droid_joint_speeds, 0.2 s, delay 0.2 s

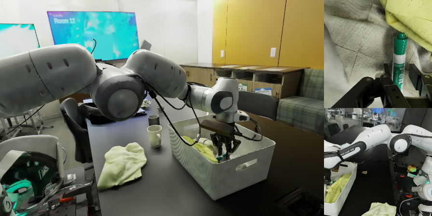R joints 3 75 11 -42 -13 117 -6, 782 113 56, -2 -1 -100, -30 95 -1, 34. Camera 271 -438 517, 36 88 -30, 92 -39 -6

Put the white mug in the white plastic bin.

[0.00, -0.03, -0.01, -0.05, 0.00, 0.03, 0.00, 0.54]
